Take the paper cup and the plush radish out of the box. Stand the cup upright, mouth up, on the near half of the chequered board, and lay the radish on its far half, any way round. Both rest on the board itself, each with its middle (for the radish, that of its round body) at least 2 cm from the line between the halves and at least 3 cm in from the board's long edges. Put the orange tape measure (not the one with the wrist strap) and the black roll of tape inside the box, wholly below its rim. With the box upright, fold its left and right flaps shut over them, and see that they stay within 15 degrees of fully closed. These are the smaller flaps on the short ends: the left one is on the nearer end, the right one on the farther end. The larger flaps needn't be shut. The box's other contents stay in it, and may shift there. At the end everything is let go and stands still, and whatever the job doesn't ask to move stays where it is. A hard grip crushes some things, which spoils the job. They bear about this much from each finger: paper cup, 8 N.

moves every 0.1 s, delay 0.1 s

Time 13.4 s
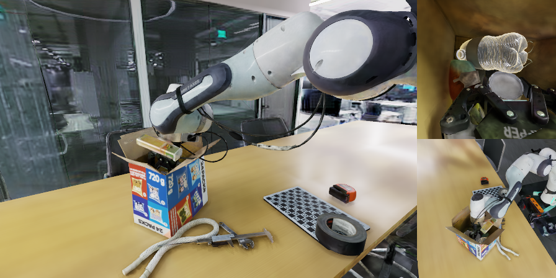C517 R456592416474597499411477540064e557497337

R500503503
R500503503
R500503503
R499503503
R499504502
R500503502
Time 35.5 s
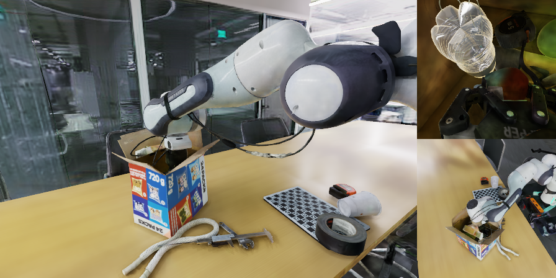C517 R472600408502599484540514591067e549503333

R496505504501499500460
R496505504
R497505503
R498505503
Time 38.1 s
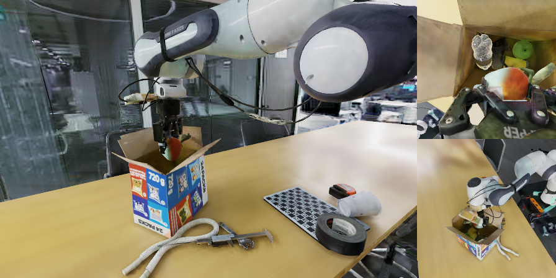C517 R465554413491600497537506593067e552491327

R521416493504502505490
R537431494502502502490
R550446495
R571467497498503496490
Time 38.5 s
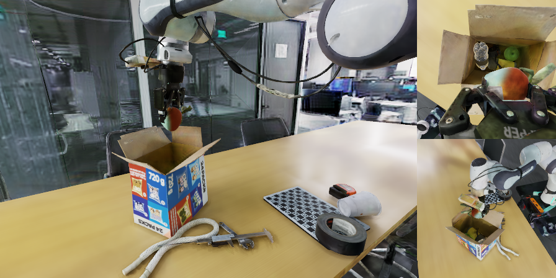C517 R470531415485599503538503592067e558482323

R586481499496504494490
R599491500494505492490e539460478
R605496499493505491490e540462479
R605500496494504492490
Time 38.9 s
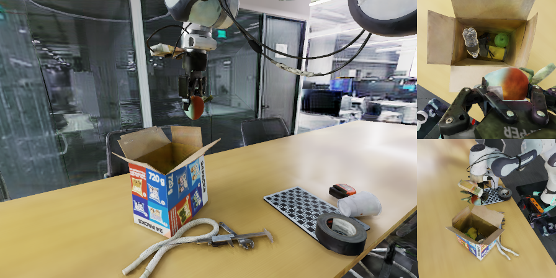C517 R493527421490599502543503590067e566474320

R601504493494504493490
R599511492495504494490
R597517492496503494490
R594525494498503496490
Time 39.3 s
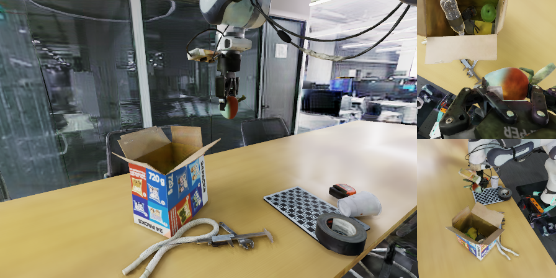C517 R521530424496600498548504588067e575467318

R590531495499503497490
R586538495500503498490
R583541494501502499490
R580544494502502499490
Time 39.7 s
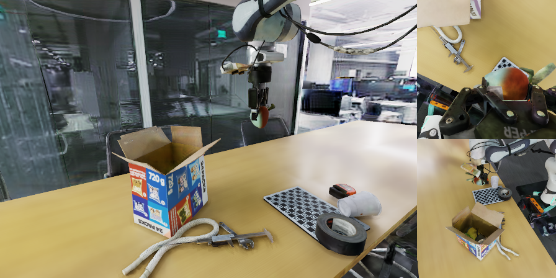C517 R548542428499600497552503585067e583463316

R578545494
R569550493502501499490
R560554493
R542561491501500499490
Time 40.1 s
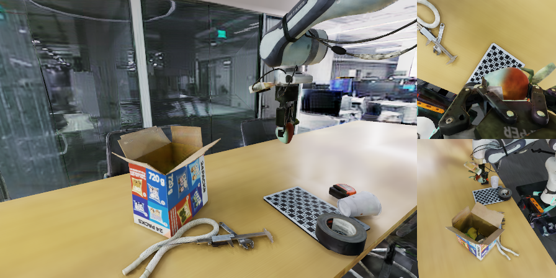C517 R570558430500600499555501584066e587462316

R527566491
R512571492
R502575494
R498574495
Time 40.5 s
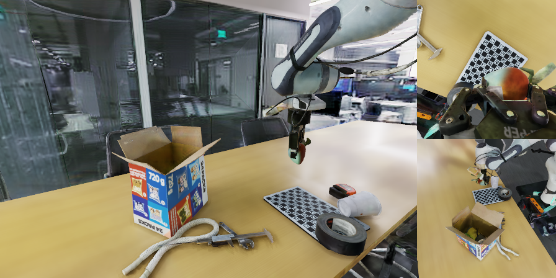C517 R578579429501600500555499583066e585465320

R496572496
R495563496
R495554497
R494541497
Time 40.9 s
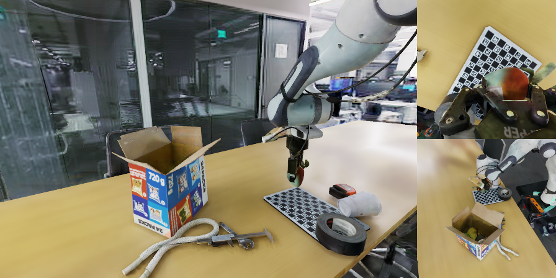C517 R579601429502600500555499583066e580472327

R493532497
R493526497500499503490
R492523498500499503490
R492519497500499503490
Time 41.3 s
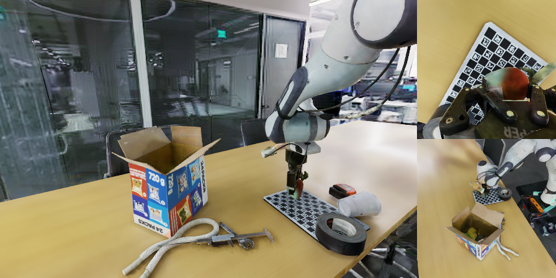C517 R579611429503600500556498583066e577476332

R492516497499499503490
R491510497499499503490
R491504498499498503490
R491499498499498503522
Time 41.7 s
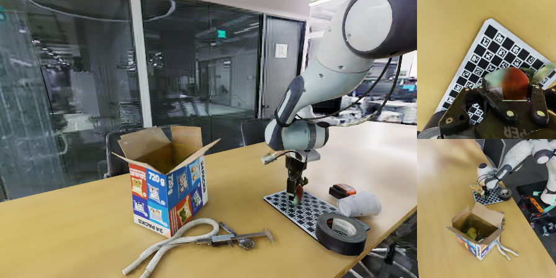C517 R580616428503600500556498583066e576479334

R491498498499498503522
R491497499499499503522
R490497498499499503514
R492497498499499503505
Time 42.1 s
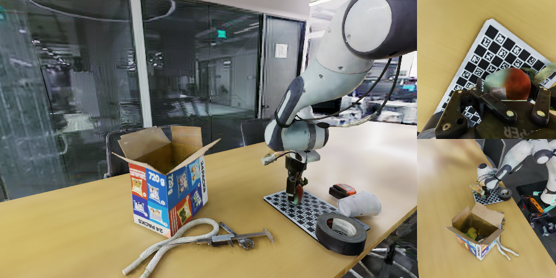C517 R579616429502600500555499583088e576479334

R494496498
R497496498
R499496497
R499496497
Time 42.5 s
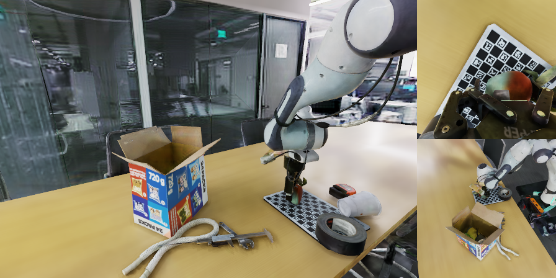C517 R577616429500600500555500584088e577479335

R500498496
R500500495
R501501495
R501501496
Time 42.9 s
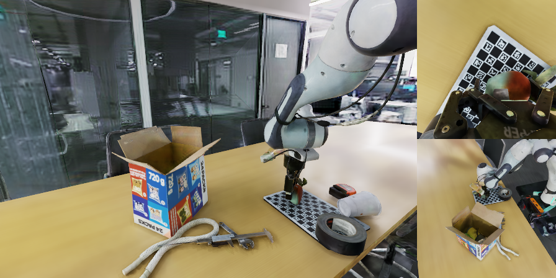C517 R577615429499600500555500584088e578478334

R501501497
R501500498
R501500498
hold
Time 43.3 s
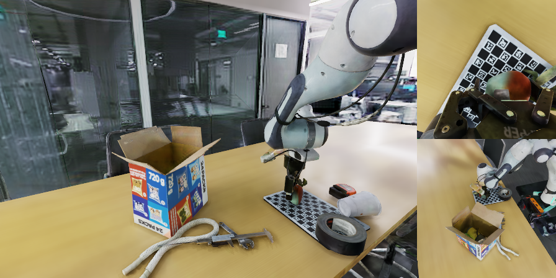C517 R577615428499600499555501584088e578478334

hold
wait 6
R501494501
R501487501
R501471500
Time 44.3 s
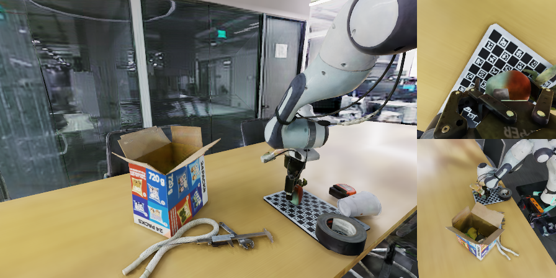C517 R577614428499600500554501584088e578477333

R501457499
R503443492500500499500
R504436485501500500500
R507442469501499501470
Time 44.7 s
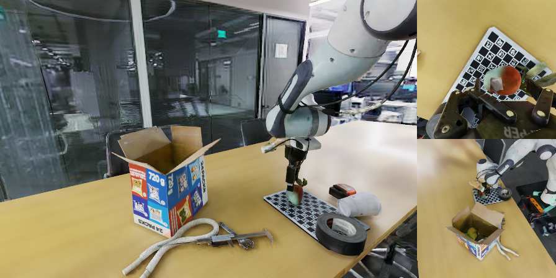C517 R578601428500600500552500585088e582471327

R510451454501497502470
R514467435501495503473
R517477421501493504484
R518483413502492506494
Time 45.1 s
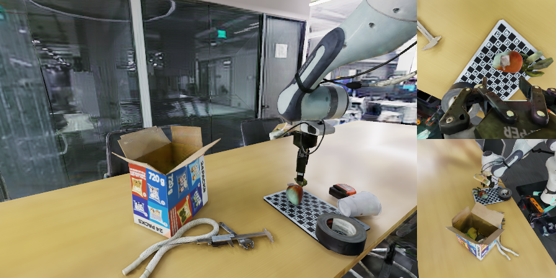C517 R582589414499600499546501589058e592461313

R517485412504491507500
R514485415505492508500
R512483420506492508500
R510484431506494508500
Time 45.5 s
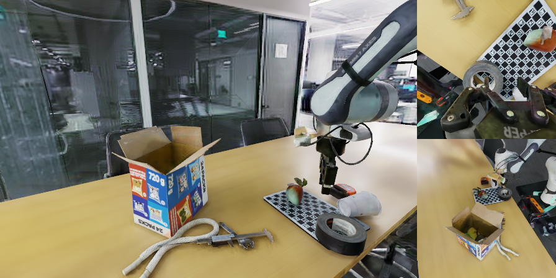C517 R588587388497600498535503594059e610455294

R510486441506495508500
R508491455506497507500
R508496464506498506500
R506501479505500504500
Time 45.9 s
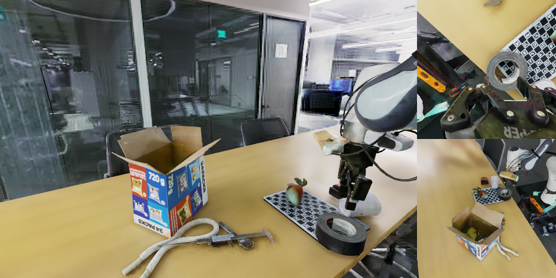C517 R591586370491600499528503596059e624455277

R505504491504500503500e504503482
R504502501504501501500
R505500508504502500500
R505498511503502500500
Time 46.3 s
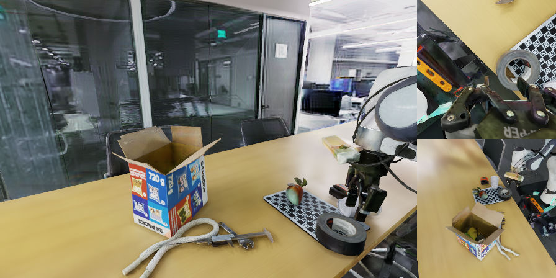C517 R590588365488599501526502597059e627457270

R505497512503503500500
R506496513503503500500
R506496513503503500500
R505497510502502500500
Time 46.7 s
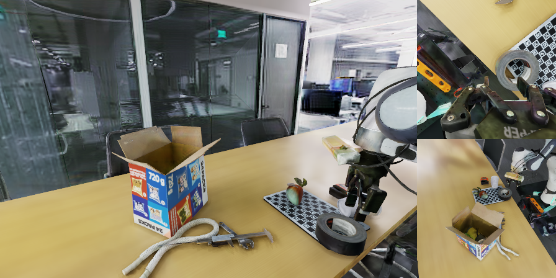C517 R591587366488599503527501596059e627457270

R504498508
R502499505
R501500504
R500500503
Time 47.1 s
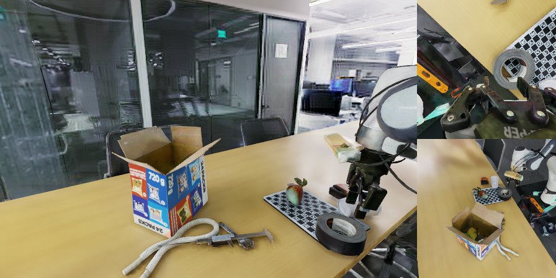C517 R592587367488599504528499596059e626457270

R500501502
hold
hold
hold
